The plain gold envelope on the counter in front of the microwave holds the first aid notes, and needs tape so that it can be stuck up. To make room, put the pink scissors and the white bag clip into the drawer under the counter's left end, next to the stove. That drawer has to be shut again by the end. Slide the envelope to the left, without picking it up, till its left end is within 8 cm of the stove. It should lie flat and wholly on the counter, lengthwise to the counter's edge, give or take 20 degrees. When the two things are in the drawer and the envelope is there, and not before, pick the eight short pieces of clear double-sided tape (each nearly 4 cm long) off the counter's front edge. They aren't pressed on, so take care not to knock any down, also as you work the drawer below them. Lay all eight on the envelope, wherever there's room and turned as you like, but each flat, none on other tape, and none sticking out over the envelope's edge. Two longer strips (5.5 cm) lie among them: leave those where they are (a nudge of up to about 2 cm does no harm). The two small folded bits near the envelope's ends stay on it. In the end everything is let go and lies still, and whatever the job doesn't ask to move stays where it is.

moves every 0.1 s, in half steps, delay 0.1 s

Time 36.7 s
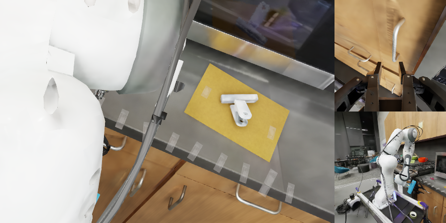C560 R541737337566544560515413547035e503589308

R503496508
R502496506
R502498503
hold
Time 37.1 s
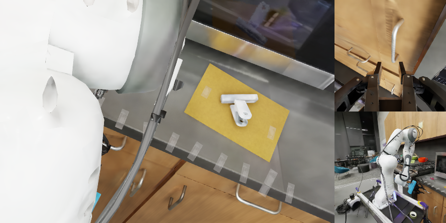C560 R541737338566543561515412546035e503589309

hold
hold
hold
hold
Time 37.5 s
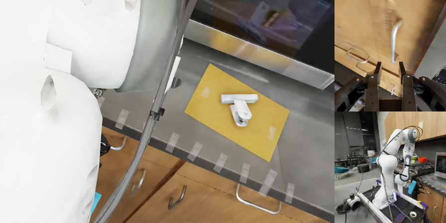C560 R541737338566543562515412545035e503590309

hold
R507504522
R514510545
R521514547
R525520539
R520524523
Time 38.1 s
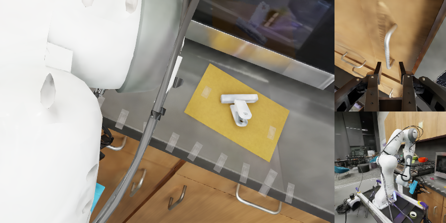C560 R543737344566541564514411543035e504590310

R517522512493502500500
R510518507493502500464
R507514502493502500464
R506512501493500500468
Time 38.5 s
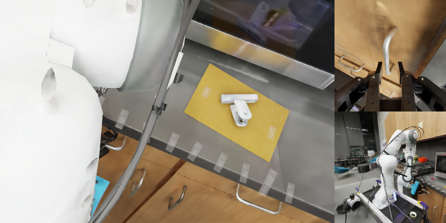C560 R544739345566540564514410542021e504592311

R506510501493500500478
R507504502494500499488
R508502504496502501491
R502502483493502500491
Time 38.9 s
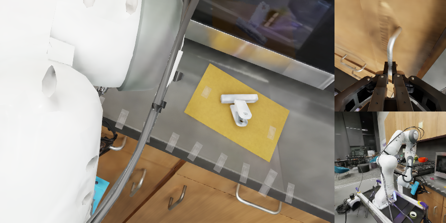C560 R544740345565541563514411543009e504592311

R495502464493502500491
R489502443480504503491
R483504422464506505491
R479504403450510508491
R476504393442512509491
R474504387437514510491
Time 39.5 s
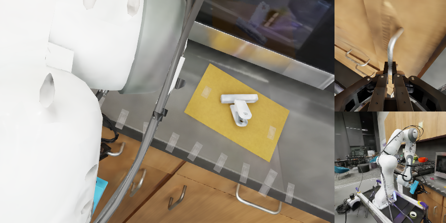C560 R543740341566548558515416552009e504589309

R473506385436512511491
R472506381442512509491
R471504379446512508491
R468504369457514503491
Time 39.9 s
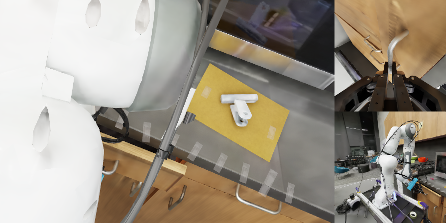C560 R540740330567561542520431569009e504582302

R466504363464514499491
R470504375472512496491
R470504377475512497491
R473504385478510494491
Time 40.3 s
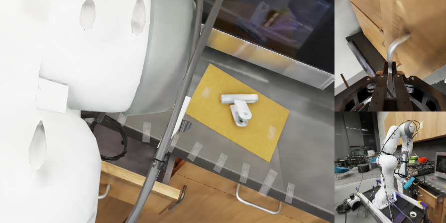C560 R536740316570565530523439576009e502580299

R474504394479510496491e470504503
R479504406482510496491e471506505
R481504419484508495491
R484504429486508495491
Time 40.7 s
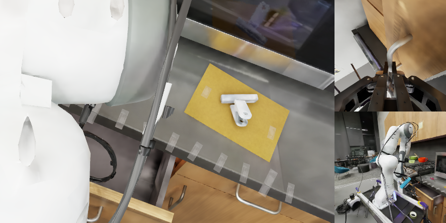C560 R534740307572564525524443578009e498580299

R487504437488508497491
R488504441489506498491
R488504444489506498491
R488504444490506497491
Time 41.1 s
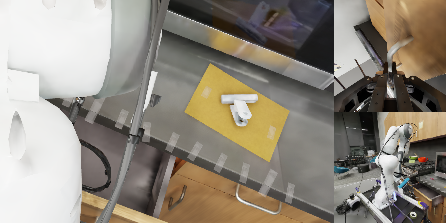C560 R533740303574563522524444579009e496581300

R489504443490508497491
R489504446490508497491
R491504452492506499491
R492504456493506500491
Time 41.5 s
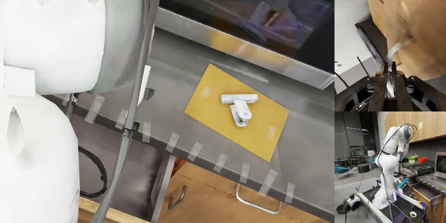C560 R532740300575562521524445580009e495581301

R493504460493506500491
R494504462493506500491
R494504462493506500491
R494504462493506500491
R494504462493506500491
R494504462493506500491
R495502481493506500516
R499500498493506500516
